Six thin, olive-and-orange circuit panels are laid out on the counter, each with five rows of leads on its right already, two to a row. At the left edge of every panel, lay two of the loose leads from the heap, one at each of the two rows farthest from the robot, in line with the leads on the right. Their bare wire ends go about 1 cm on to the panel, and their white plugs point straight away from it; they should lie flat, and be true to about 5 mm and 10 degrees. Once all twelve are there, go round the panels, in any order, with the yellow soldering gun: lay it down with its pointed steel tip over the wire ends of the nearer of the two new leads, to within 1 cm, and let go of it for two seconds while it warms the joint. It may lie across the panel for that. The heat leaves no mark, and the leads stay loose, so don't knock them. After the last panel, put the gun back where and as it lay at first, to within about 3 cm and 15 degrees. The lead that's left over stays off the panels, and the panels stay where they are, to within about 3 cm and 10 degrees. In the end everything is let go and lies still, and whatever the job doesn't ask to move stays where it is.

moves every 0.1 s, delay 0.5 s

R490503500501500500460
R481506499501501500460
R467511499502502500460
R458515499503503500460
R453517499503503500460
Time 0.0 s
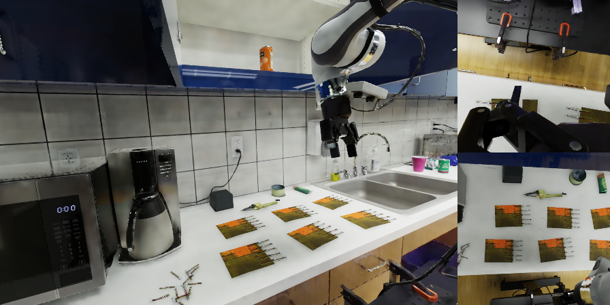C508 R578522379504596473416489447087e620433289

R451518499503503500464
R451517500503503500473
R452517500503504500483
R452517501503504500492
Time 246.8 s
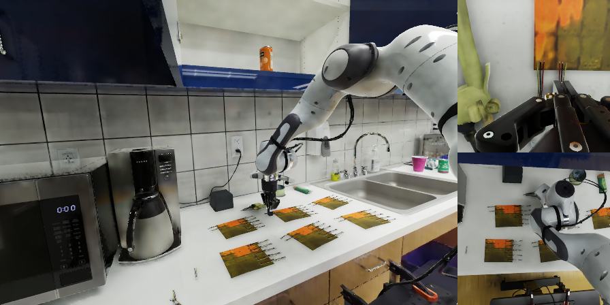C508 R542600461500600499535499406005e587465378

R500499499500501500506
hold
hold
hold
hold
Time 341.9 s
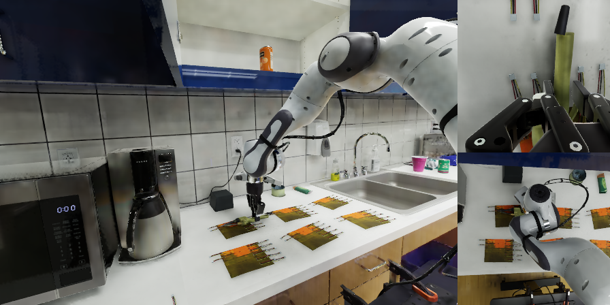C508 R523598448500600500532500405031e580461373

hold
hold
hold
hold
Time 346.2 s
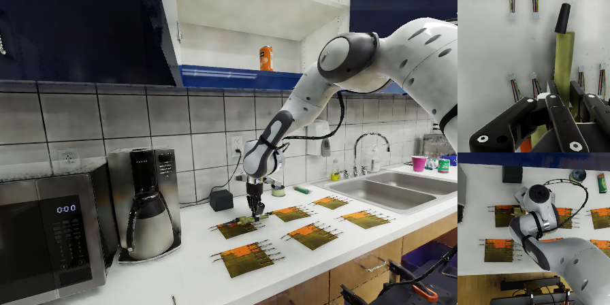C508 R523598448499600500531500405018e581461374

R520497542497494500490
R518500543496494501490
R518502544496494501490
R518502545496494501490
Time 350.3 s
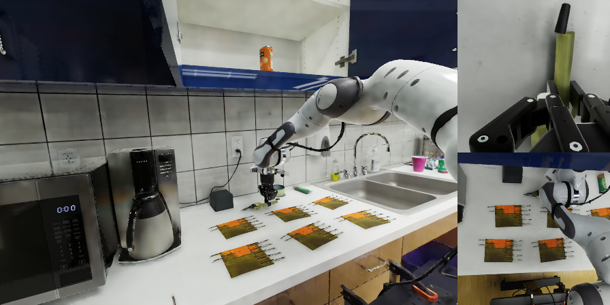C508 R544599487499600500544500410018e588483388

hold
hold
hold
hold
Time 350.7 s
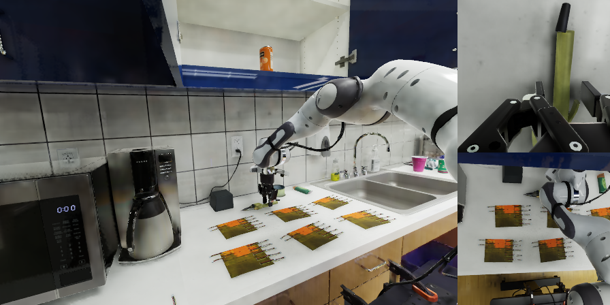C508 R544599487499600500544500410046e588483388

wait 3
R500494499
R500488499
R498476498
R496467496
R492460492
R488457488
R489469488
R493482489
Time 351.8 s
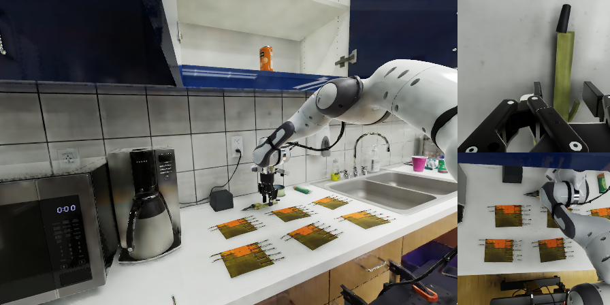C508 R544598487499600500544500410048e588482387

R497494491
R500501493
R500502494
R500501496
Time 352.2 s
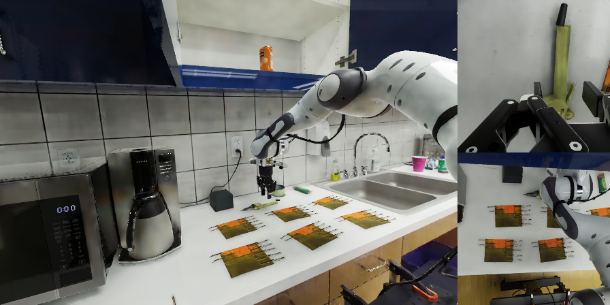C508 R542587487499600501545501411048e588477385

R500499497
R499498498
R500498499
hold
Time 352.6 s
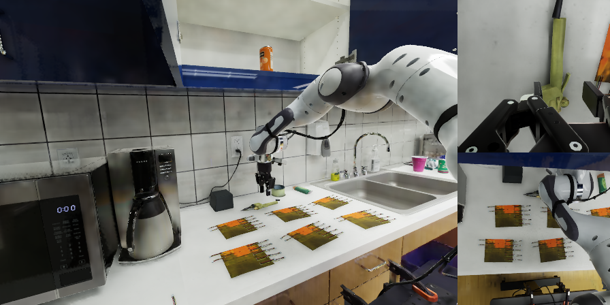C508 R541584486500600500545501411048e587474384

hold
hold
hold
hold
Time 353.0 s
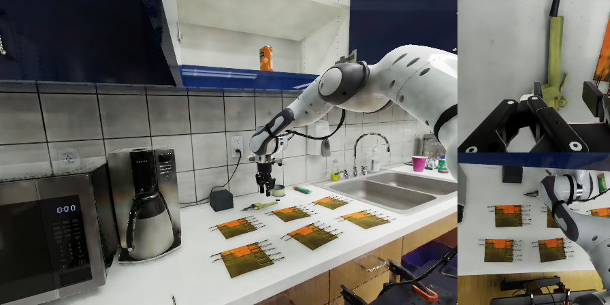C508 R541584485499600500545500411048e588474384

hold
hold
hold
hold
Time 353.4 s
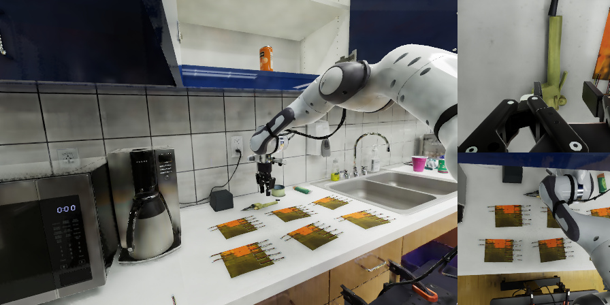C508 R541584485499600499544500410048e588474384

hold
hold
hold
hold
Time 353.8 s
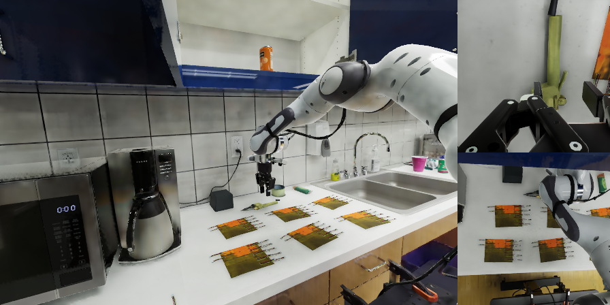C508 R541584485499600499544500410048e588474384

hold
hold
hold
hold
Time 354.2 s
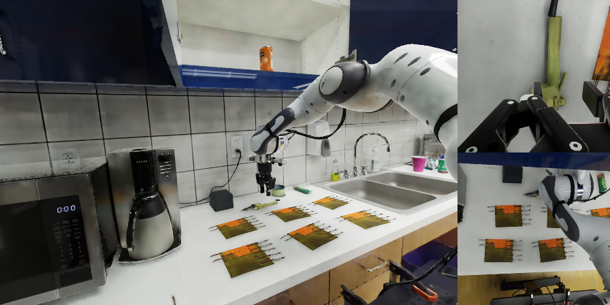C508 R541584485499600500544500410048e588474384

done
